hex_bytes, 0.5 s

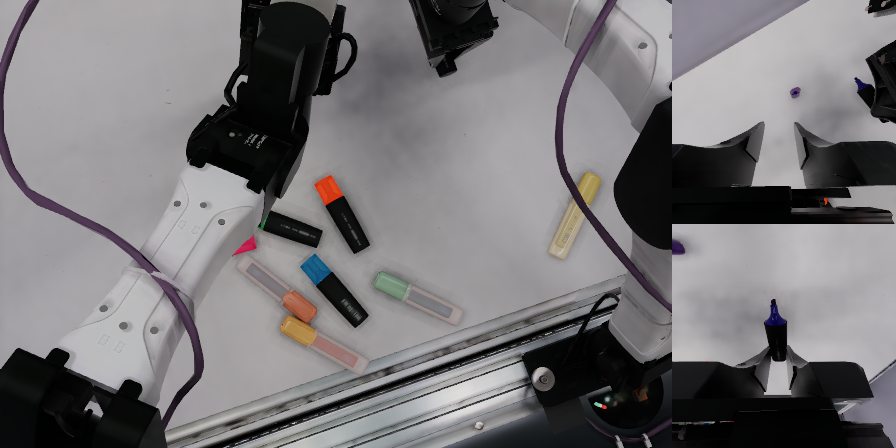R 136 677 313, -7 98 17, 95 1 32, 26. L -49 619 301, 5 52 85, 98 13 -13, 49. Camera 734, 0 99 14, 100 0 0

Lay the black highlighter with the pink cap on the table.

7C146E85780E7FE80AE7767C7745E95F06BD9F56F9
